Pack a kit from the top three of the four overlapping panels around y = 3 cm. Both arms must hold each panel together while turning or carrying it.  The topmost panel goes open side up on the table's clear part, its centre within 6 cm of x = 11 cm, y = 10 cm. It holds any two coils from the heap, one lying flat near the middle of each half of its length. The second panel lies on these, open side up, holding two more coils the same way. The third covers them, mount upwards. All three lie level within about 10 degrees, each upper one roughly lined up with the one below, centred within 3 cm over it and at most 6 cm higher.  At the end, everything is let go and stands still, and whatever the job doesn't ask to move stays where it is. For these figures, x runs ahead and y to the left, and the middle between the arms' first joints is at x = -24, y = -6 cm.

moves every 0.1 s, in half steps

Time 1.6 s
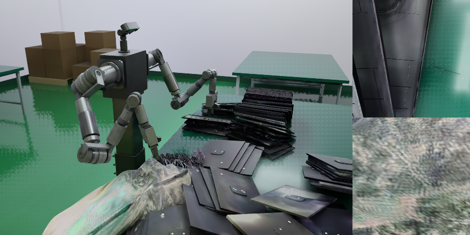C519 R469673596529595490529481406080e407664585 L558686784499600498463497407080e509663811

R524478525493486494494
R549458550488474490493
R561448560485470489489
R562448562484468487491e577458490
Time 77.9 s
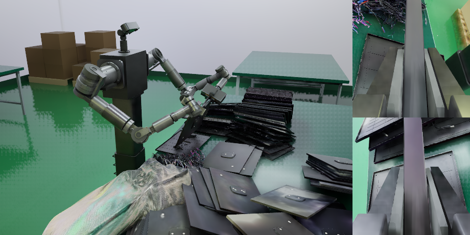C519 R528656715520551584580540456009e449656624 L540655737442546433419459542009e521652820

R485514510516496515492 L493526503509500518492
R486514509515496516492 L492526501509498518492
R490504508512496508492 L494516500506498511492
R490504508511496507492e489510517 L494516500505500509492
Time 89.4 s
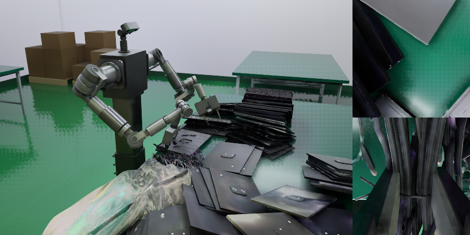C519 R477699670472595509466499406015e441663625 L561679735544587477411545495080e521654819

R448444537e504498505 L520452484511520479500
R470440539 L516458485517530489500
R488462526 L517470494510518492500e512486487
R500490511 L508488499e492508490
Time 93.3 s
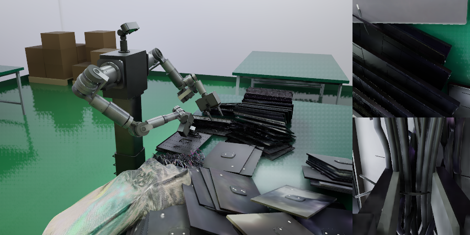C519 R522710758534575557462566435015e438662661 L564672732548585477437552558080e527647818

R500510500500500500514e515494484 L502498499549586477500
R502506495497498499512 L504498505548584475500
R501486497500498500507 L511488507535560480500e515478507
R500472500 L514480503523536487500e498504488
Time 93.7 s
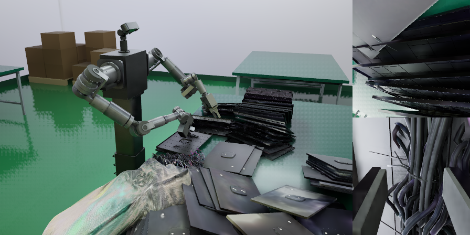C519 R522710758533576557462566435029e440662658 L565671732549584477486533593080e533639821

R502434499 L515466490517530494500
R503400501 L527446488519532493500
R496394474e540478457 L538432488515528490500e517472470
R483402444e534488432 L537430486512524491500e506486464
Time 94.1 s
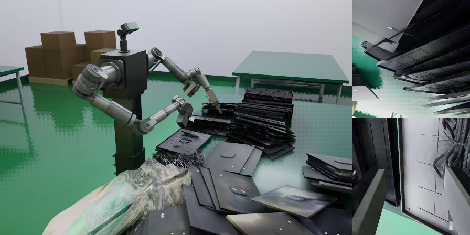C519 R520691755532575558462566435030e445658654 L570660730548585477509521597080e536633817

R484410429 L527438481512526493500
R485414426 L530436484516530492500
R480410430 L536432489518530491500e517460472
R480408430 L538430488517530489500e511466466
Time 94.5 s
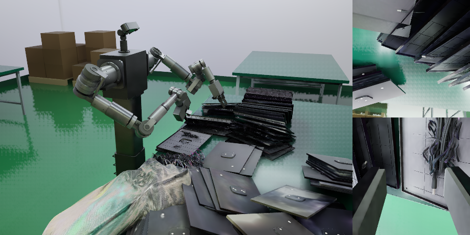C519 R514673740532576557462565434030e449657643 L577648727548585478533506594080e539626812

R493448460 L516460485507516495500
R503484486e510490486 L507484495
hold
hold
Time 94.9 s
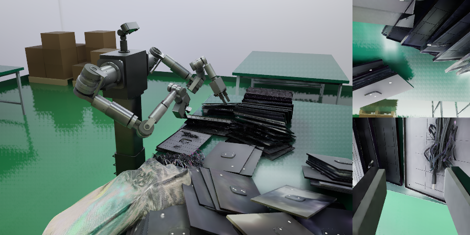C519 R514668737533575557462566435030e451655639 L579644726549584477537504593080e540624810

hold
hold
R501500491497500499500e499502498
R503504467494498496500e489510489
R504510432490498491500e476522475
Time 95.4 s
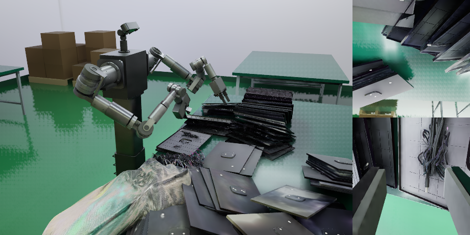C519 R514669732534576555465564432030e449657637 L579644726549584477537504593080e540624810

R504516398486498486500e462534461
R501524365482496485500e449542451
R493534338475498486500e439544446
R481540313469500486500e426546440
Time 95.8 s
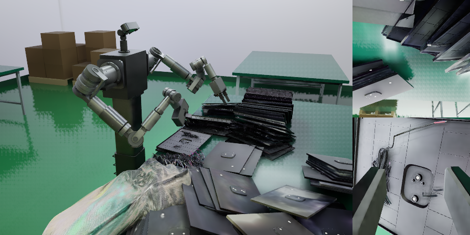C519 R515673707541579545474558423030e441664629 L579644726549584477537504593080e540624810

R466540301463500488500e419544438
R451542294460500491500e413540439
R434542290457500495500e406534437
R420536297457502499500e405528440
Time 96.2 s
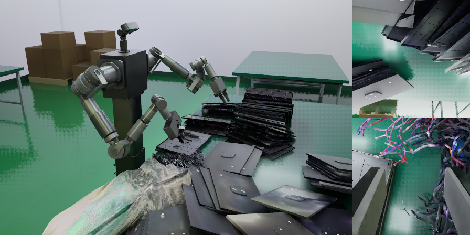C519 R503682659547587517480530407030e421672615 L579644726549584477537504593080e540624810

R413530319459502505500e414520447
R412520345463502505500e420512453
R420512372470502505500e431508459
R434508405477502507500e448504470
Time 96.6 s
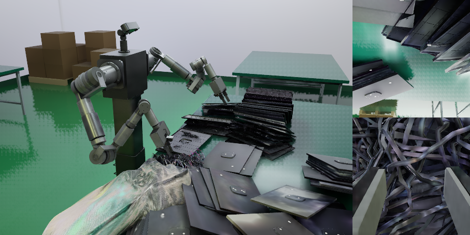C519 R486685628544590495479505402030e407675606 L579644726549584477537504593080e540624810

R460504445487502505500e470502483
R485502478e489500493
R498500494
R500500500
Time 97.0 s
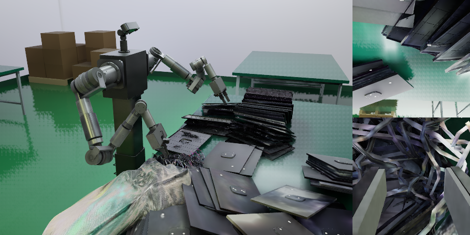C519 R483686623543590491478501403030e403675605 L579644726549584477537504593080e540624810

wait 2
R506510498504508499500 L500500500506510498500
R511520494510518498500 L500500500511520494500
R505518496509514501500 L501500502507512495500e493514492
R506518498508514499500 Le487524483
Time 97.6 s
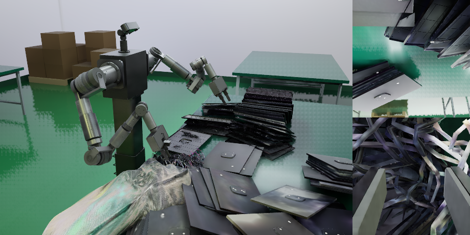C519 R485689622543590491469505405030e401676606 L579644726549584477545498589080e540624810

R511522496512518498500 L496502495
R506518498508512499500
R506518498508514499500
R509522496513520500500 Le491518486
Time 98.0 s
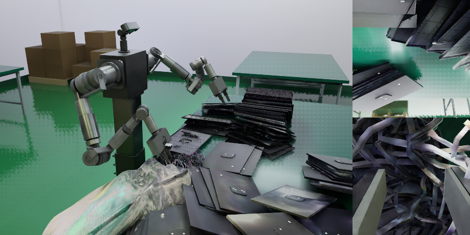C519 R487692621543590492458513410030e399678609 L579644726549584477545498589080e539626809

R506516498511512500500 Le487522483
R506516500 L497504497
R510522498
R511528500
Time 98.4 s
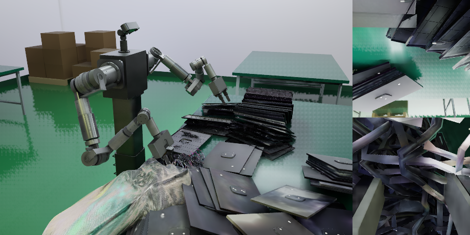C519 R489696620544590494454516413030e397679611 L578644726548584477545499589080e538628807

R504516500
R502512499 Le491516486
R506516500 Le490516485
R504512500500500500494
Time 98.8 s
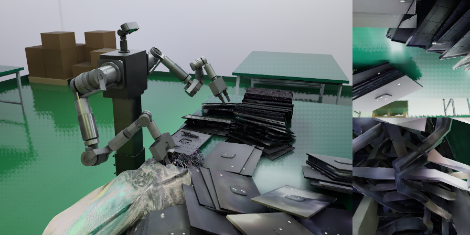C519 R490699620543590494454516413029e396679611 L578644726548584477545499589080e537630806

R500504500498500501494
R500500500500500500488
R501500502500500500488
R500500500500500500490
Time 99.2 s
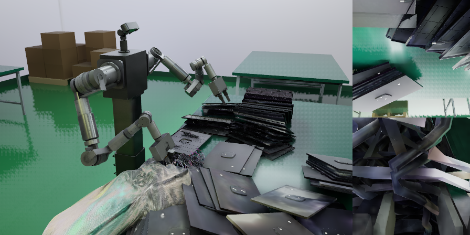C519 R490700620543590493454516413016e396679612 L578644726548584477545499589080e537630806

R501500502500500500491
R500500500500500500492
R500500500500500500495
R500500500500500500495
